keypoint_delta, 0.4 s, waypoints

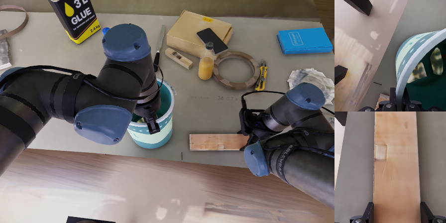R 237 740 279, -30 96 0, 2 1 100, 60. L -75 547 265, 0 100 0, -32 0 95, 9. Camera 759, -5 87 49, 100 5 0

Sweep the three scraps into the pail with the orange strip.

R500500500500500473500500527 L500500500486500538513500461
